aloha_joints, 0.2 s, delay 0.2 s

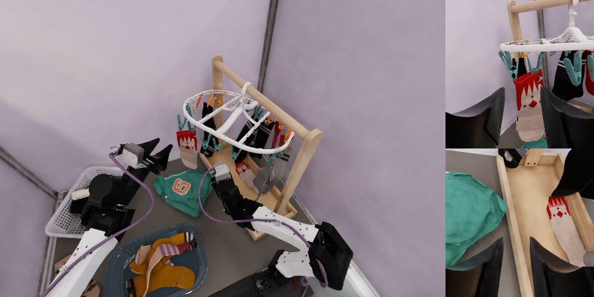R joints 29 70 45 6 35 -1, 373 -218 202, 94 -14 -30, -8 -98 20, 29. L joints -36 93 90 26 15 4, 402 -28 480, 58 -73 36, -73 -66 -16, 42. Camera -59 -41 916, 63 -26 -73, -38 -92 0
[-0.625, 1.619, 1.567, 0.449, 0.266, 0.074, 0.49, 0.498, 1.229, 0.777, 0.113, 0.608, -0.021, 0.33]

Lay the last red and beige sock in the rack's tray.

[-0.625, 1.619, 1.567, 0.449, 0.266, 0.074, 0.49, 0.587, 1.107, 0.592, 0.601, 0.585, -0.074, 0.44]
